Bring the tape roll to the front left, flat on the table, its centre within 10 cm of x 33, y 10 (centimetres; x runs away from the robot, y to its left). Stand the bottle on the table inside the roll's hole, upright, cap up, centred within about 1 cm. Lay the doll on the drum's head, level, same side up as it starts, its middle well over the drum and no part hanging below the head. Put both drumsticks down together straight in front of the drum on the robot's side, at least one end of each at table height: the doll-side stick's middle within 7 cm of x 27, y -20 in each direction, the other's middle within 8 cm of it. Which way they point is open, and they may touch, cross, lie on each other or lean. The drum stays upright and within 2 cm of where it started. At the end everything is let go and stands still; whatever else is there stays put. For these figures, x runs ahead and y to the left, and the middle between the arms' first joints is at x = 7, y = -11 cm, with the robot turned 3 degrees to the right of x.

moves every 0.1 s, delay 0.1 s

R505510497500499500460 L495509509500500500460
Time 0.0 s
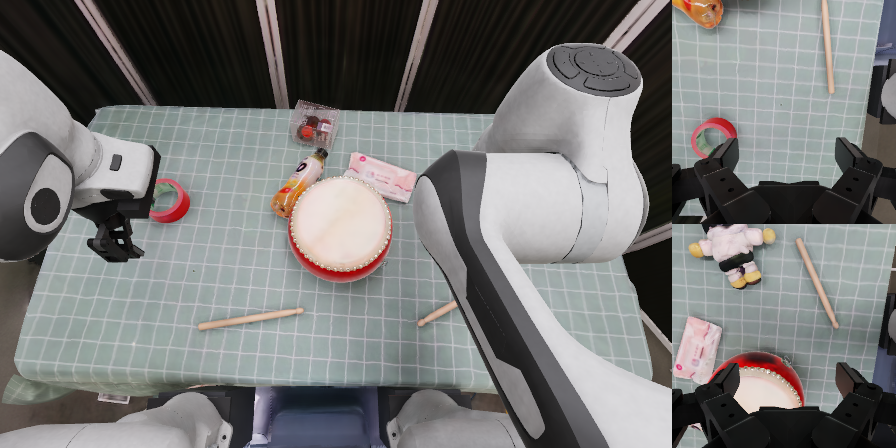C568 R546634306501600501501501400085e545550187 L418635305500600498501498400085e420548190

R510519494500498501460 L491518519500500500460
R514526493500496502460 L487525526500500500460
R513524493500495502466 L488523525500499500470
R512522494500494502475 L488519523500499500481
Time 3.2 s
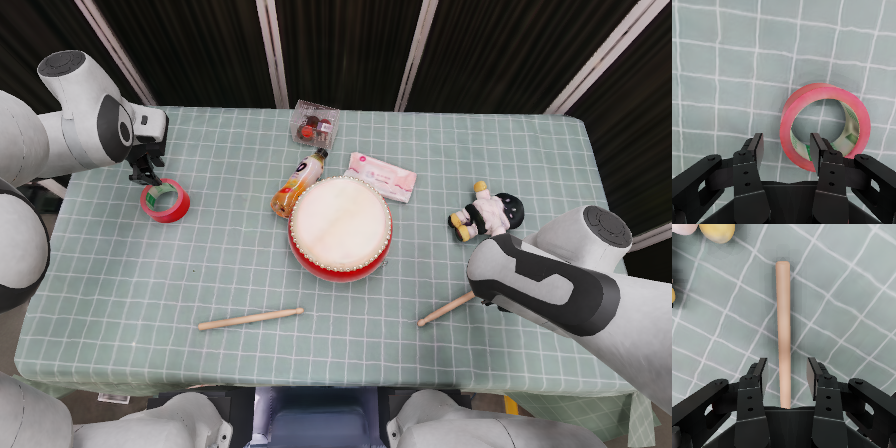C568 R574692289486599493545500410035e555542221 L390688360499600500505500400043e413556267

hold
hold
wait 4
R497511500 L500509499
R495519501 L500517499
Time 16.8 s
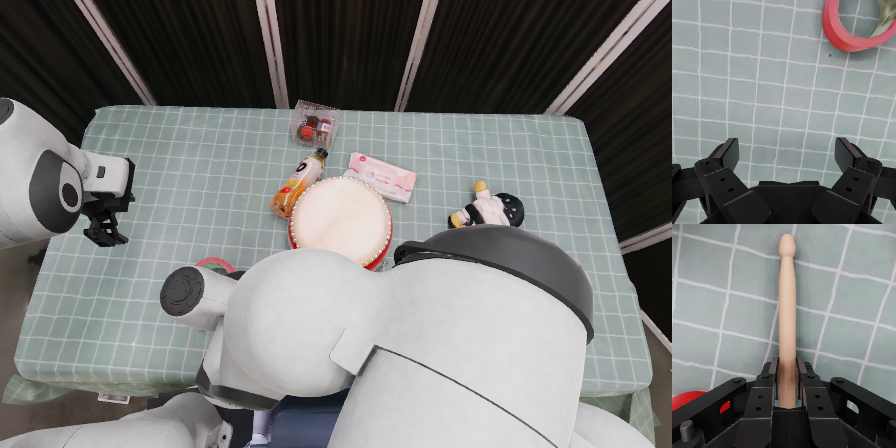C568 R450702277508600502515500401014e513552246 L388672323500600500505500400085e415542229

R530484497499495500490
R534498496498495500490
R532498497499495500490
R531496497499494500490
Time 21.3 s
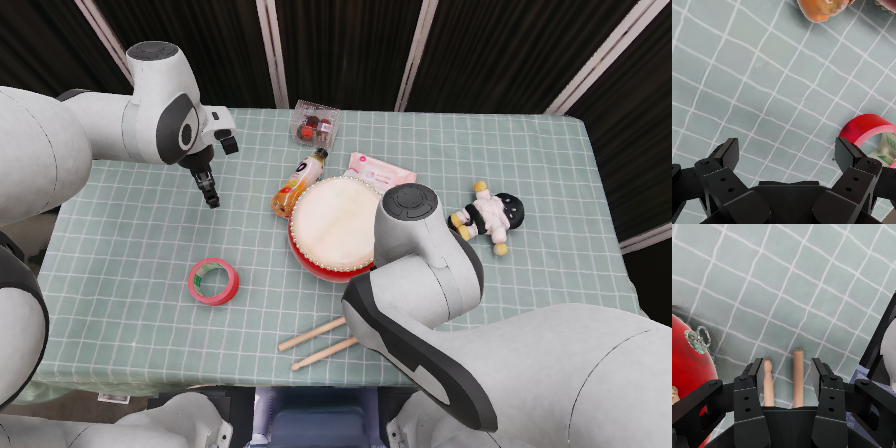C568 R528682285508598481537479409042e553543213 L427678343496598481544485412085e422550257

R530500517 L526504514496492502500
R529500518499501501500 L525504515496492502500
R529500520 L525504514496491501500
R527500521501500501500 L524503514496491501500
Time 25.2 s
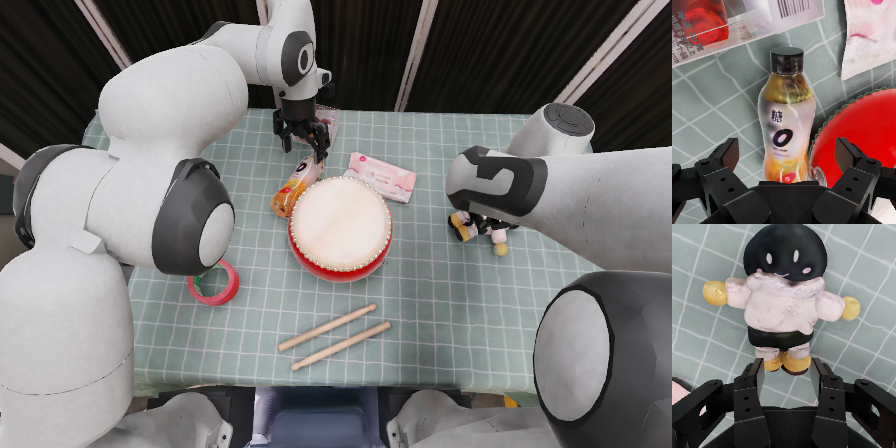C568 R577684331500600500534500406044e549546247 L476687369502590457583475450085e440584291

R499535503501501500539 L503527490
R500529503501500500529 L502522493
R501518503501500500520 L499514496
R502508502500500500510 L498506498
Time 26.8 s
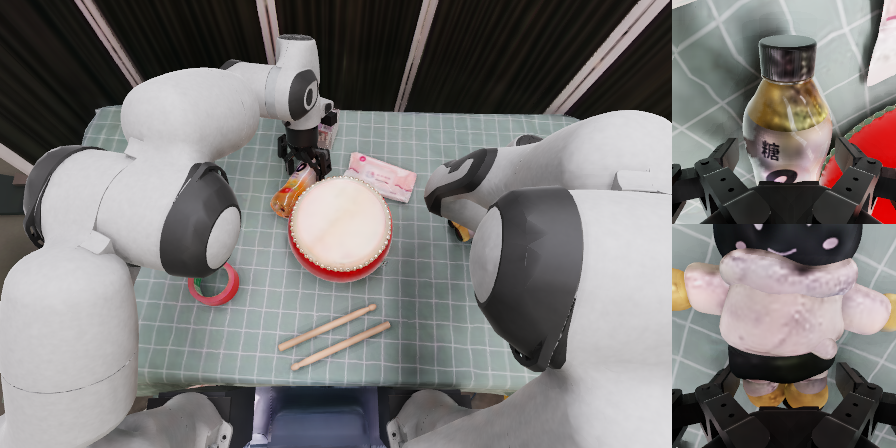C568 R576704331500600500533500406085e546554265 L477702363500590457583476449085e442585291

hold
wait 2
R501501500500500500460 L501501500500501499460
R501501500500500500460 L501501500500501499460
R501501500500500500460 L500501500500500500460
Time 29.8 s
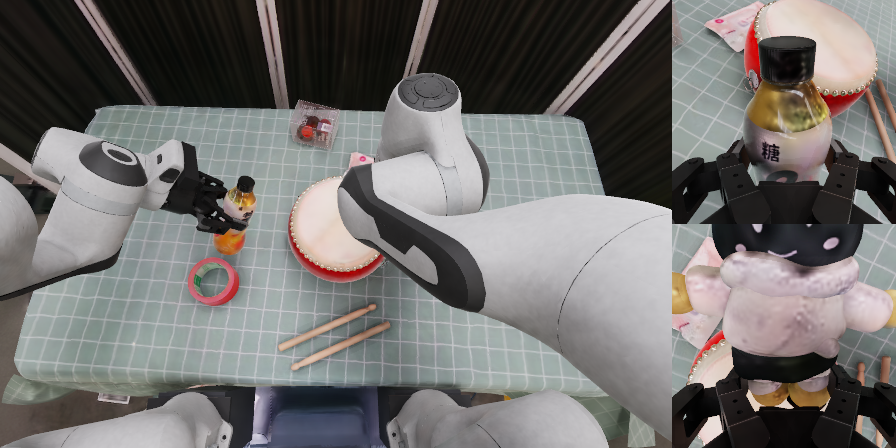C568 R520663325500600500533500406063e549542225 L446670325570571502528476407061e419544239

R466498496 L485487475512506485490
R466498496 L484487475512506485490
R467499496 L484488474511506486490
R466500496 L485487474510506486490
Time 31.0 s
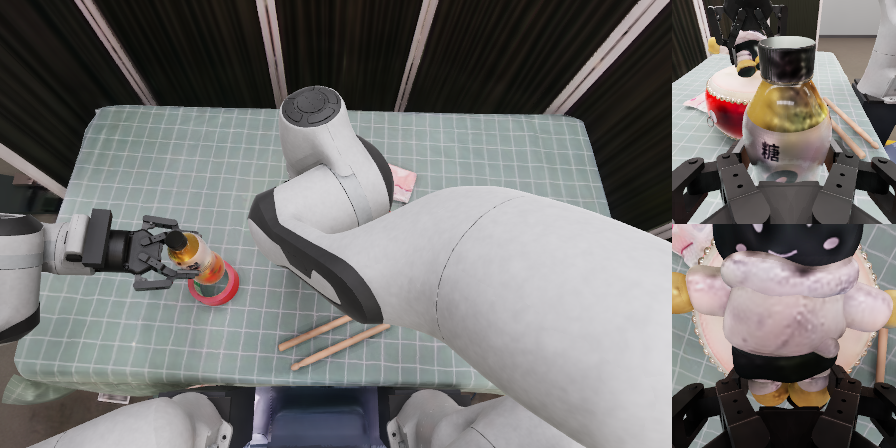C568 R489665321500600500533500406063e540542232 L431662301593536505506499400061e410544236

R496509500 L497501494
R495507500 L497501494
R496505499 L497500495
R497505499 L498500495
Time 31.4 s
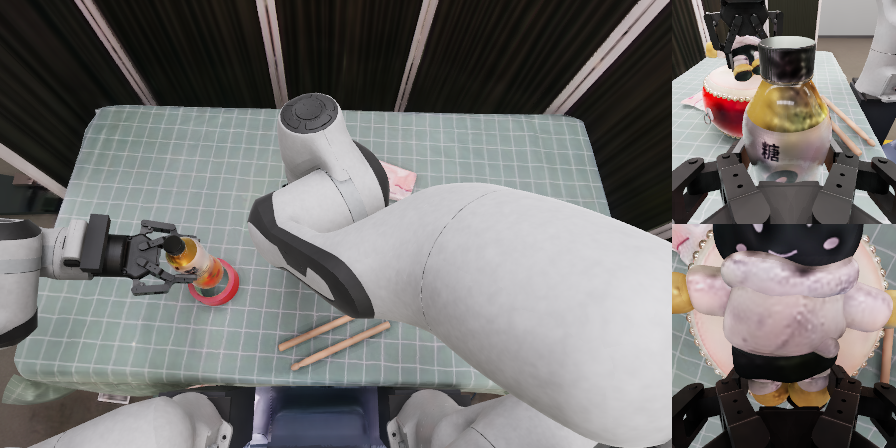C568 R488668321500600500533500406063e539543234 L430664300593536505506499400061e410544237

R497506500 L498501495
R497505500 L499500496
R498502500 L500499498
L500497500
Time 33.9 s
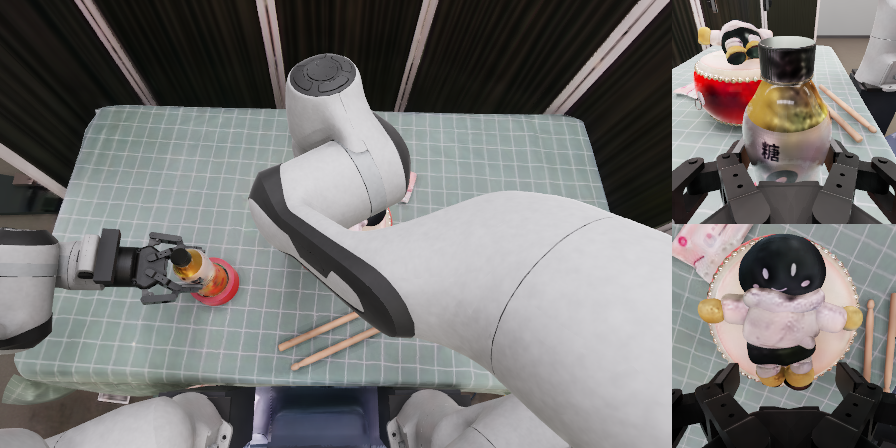C568 R494654321500600499533499406085e545542225 L429674298593535505506500400061e405547247

R537493506 L501517501
R534494504 L501510501
R535496504 L501503502
R537497505
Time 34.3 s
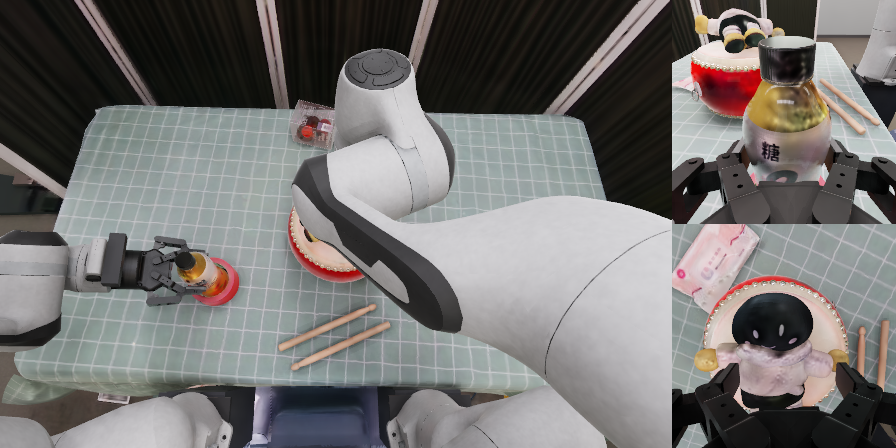C568 R508653323500600499533500406085e549542222 L429679298593535505506499400061e403549252

R536496504
R535497503
R535496504
R522496503
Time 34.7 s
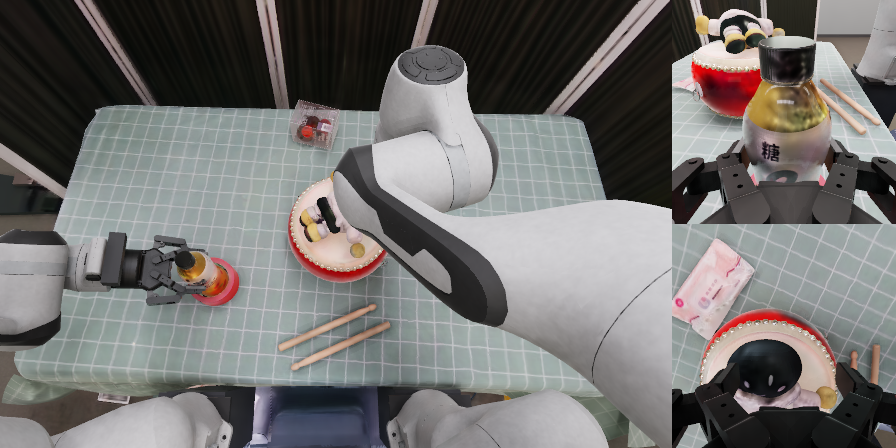C568 R524653325500600500533500406085e551542220 L429679298593535505506500400061e403549252

R519497502
R518497502
R525498503
R517496502
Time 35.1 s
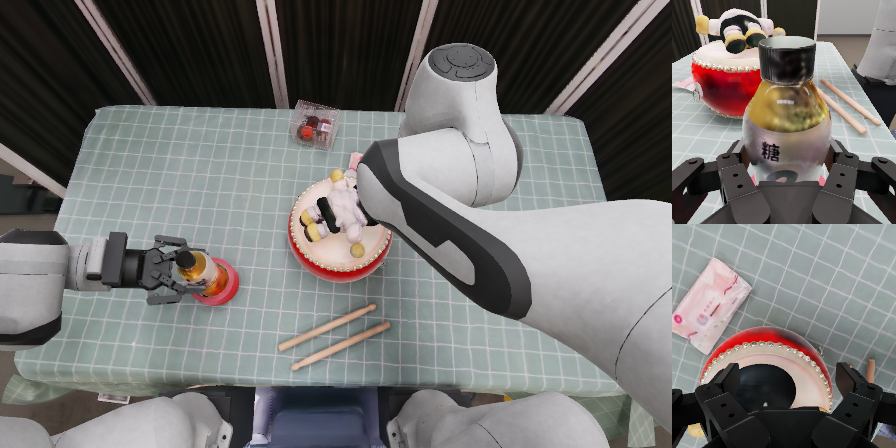C568 R530654326500600499533500406085e552542219 L429679298593536505506500400061e403549252

R510497501
R509498501
R513499501
R512498502
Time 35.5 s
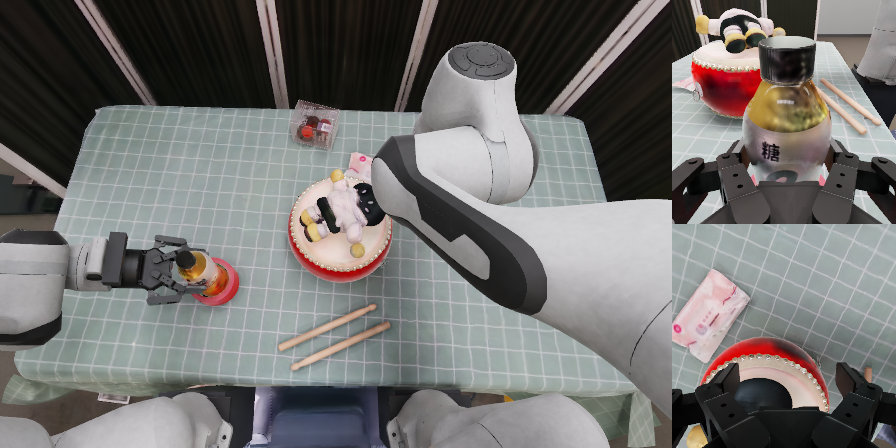C568 R534654326500600499533500406085e553542219 L429679298593536505506500400061e403549252

R509498501
R509498502
R510498502
R510498502
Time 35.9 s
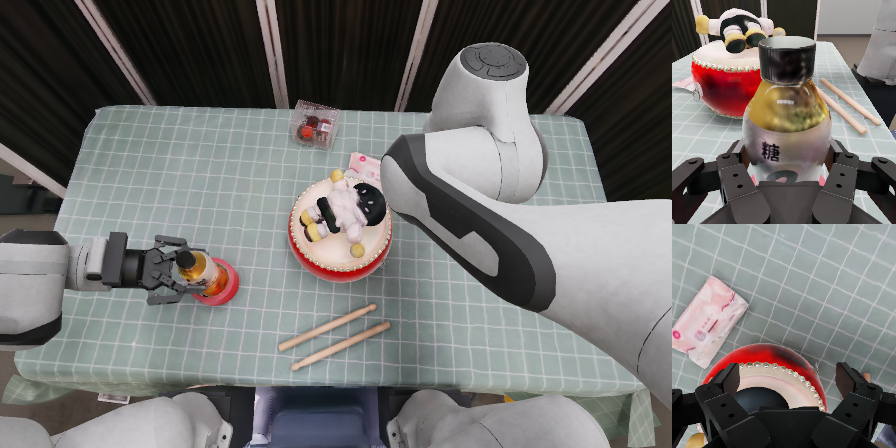C568 R537654327500600500533500406085e553542219 L429679298593536505506500400061e403549252

R506498501
R503498501
R502498501
R502498501
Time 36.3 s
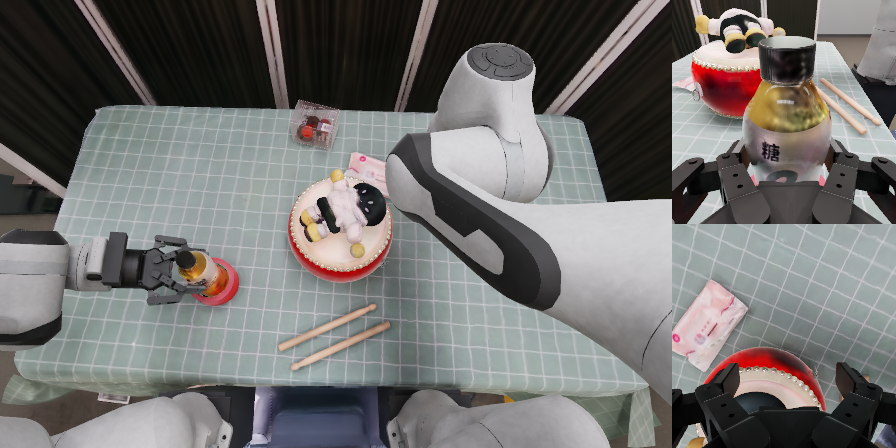C568 R539654327500600500533500406085e553542219 L429679298593536505506500400061e403549252

R502497501
R502498501
R502498500
hold
hold
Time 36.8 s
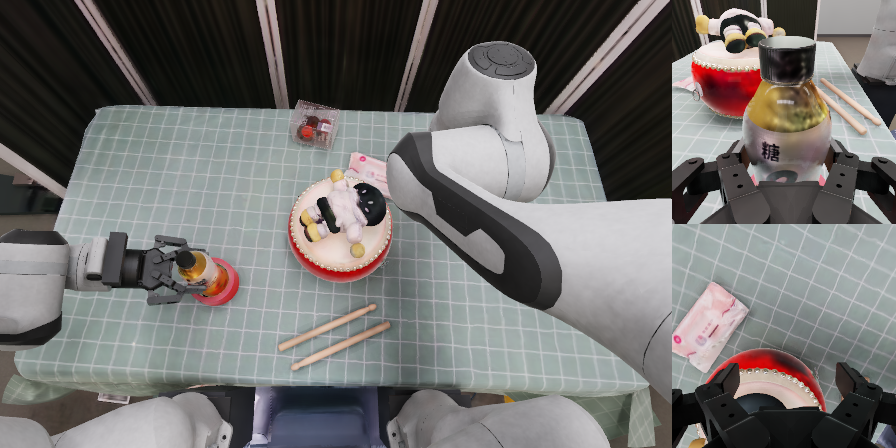C568 R539654327500600500533500406085e553542219 L429679298593536505506500400061e403549252

hold
hold
hold
L500500500501501500524
L500500500501501500524
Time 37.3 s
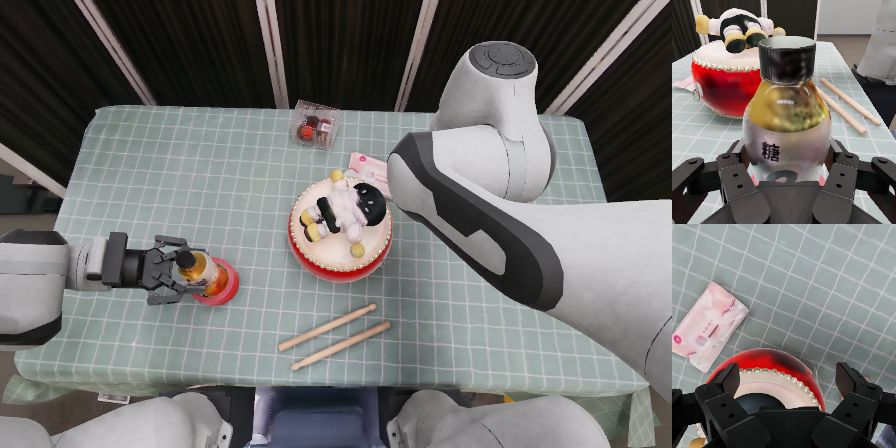C568 R540654327500600500533500406085e553542219 L429679298593536505506500400061e403549252

L500500500500500500524
L499501499499500500517
L487496498500500500508
L475489497
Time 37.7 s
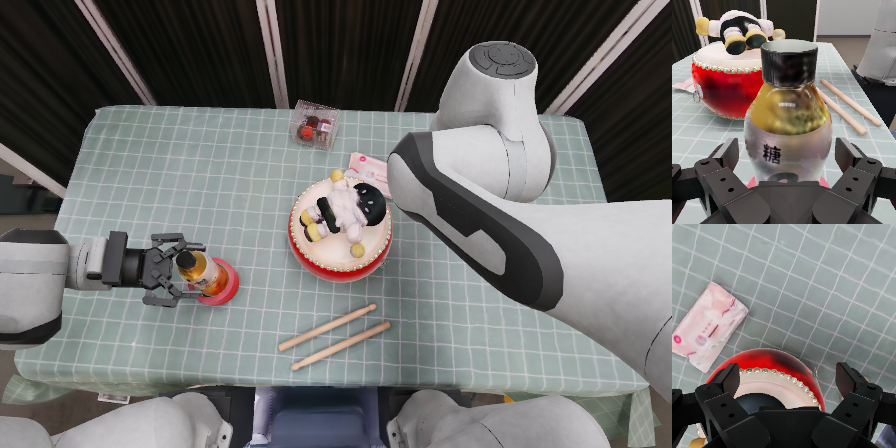C568 R540654327500600500533500406085e553542219 L429679298593535505505500400085e403549251

L468483497
L475484497
L484490498
L492496499
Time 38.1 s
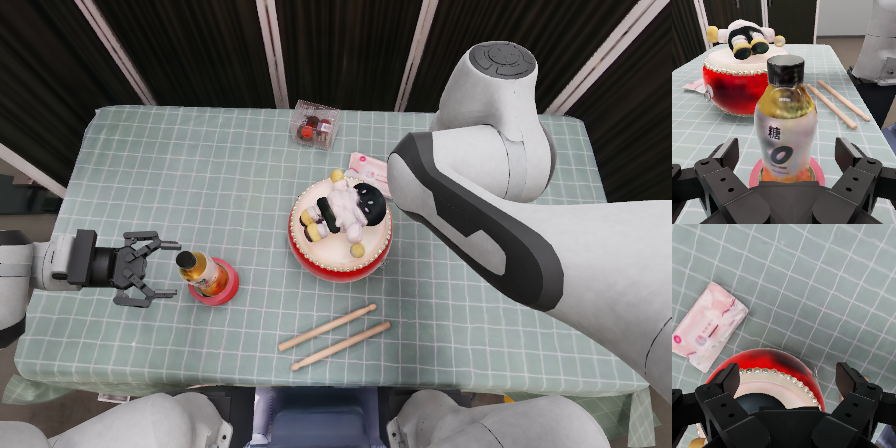C568 R540654327500600500533500406085e553542219 L418673297594535505506500400085e401548248

L491496499
L491495499
L489494499
L491495498
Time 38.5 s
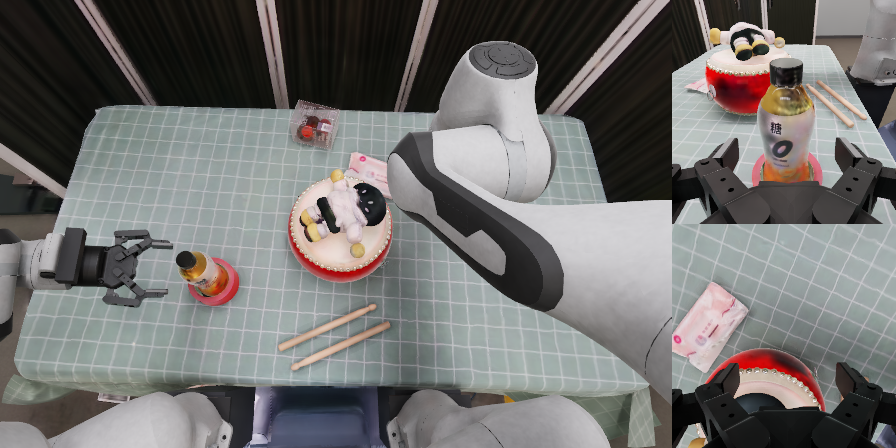C568 R540654327500600500533500406085e553542219 L415671297594535505506500400085e401548248

L494496498
L494496499
L493496499
L493496499
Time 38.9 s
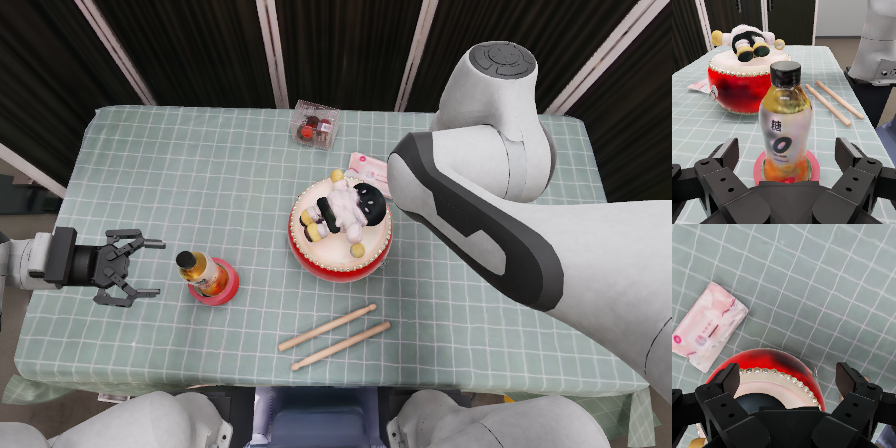C568 R540654327500600500533500406085e553542219 L412670297594535505505500400085e400548247

L496497499
hold
hold
hold
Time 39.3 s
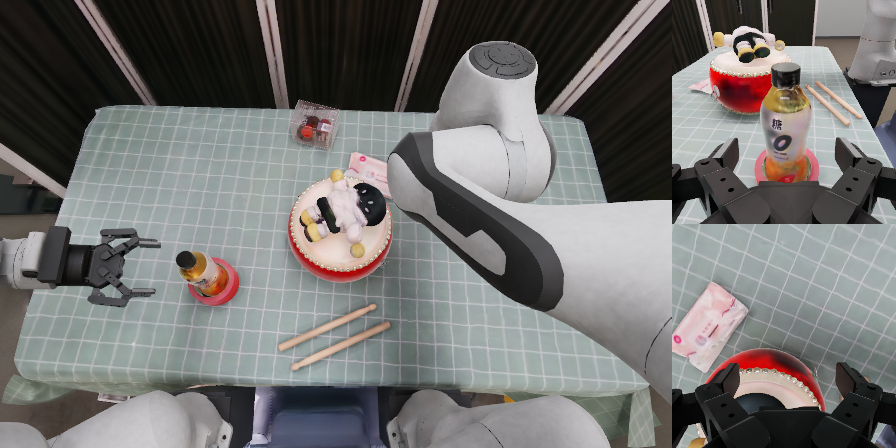C568 R540654327500600500533500406085e553542219 L410669297594535505505500400085e400548247

hold
hold
hold
hold
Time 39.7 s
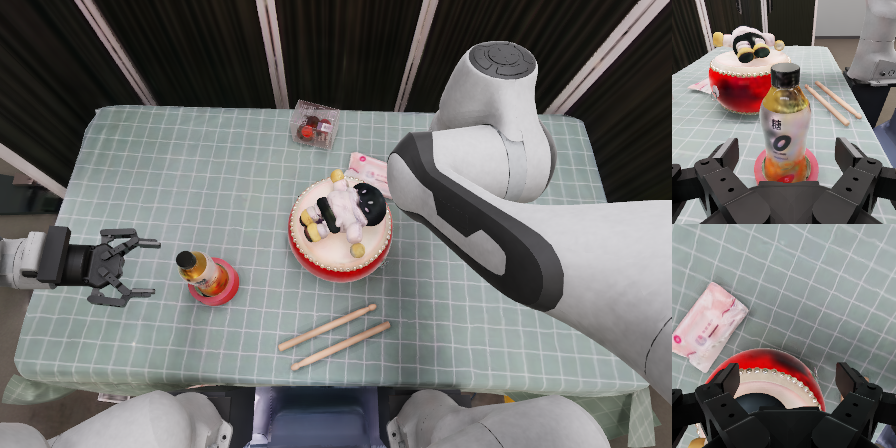C568 R540654327500600500533500406085e553542219 L410669297594535505505500400085e400548247

hold
hold
hold
hold
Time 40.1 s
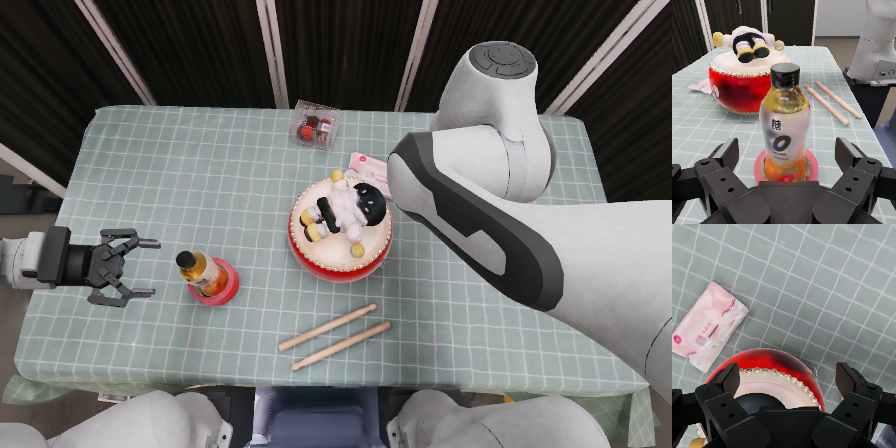C568 R540654327500600500533500406085e553542219 L411669297594535505505500400085e400548247

hold
hold
hold
hold
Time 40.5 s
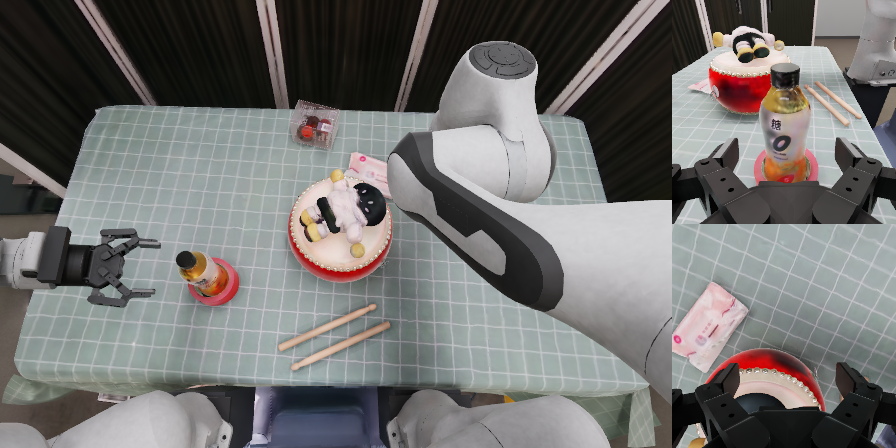C568 R540654327500600500533500406085e553542219 L411669297594535505505500400085e400548247

done
